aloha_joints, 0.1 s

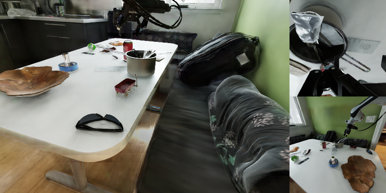R joints -27 43 28 -82 11 130 -77, 764 0 212, 17 42 -89, -89 45 4, 73. Camera 280 -503 309, 67 55 -50, 65 -76 4
[-0.474, 0.754, 0.480, -1.425, 0.195, 2.261, -1.351, 0.83]

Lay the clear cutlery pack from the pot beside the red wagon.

[-0.416, 0.819, 0.402, -1.287, 0.136, 2.236, -1.234, 0.82]
